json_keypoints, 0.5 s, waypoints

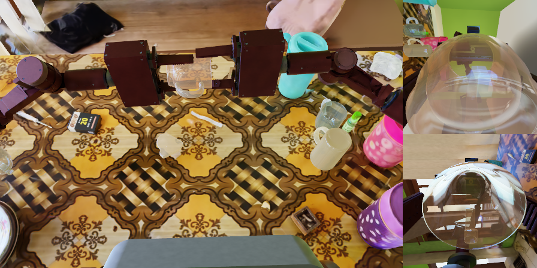R 481 -11 361, 0 100 -6, -1 -6 -100, 92. L 480 21 355, 1 -100 6, 3 6 100, 72. Camera 23 8 898, 49 -2 -87, -3 -100 0
{"right": {"points": [481.8, -130.4, 368.6, 482.1, -7.1, 416.8, 480.7, -14.2, 305.1]}, "left": {"points": [478.1, 140.8, 348.0, 481.1, 23.7, 400.7, 478.5, 18.4, 309.3]}}

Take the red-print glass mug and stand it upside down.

{"right": {"points": [483.0, -140.9, 380.8, 483.4, -17.5, 428.8, 482.1, -24.8, 317.1]}, "left": {"points": [477.9, 152.0, 358.5, 481.0, 35.0, 408.9, 478.4, 29.5, 323.6]}}
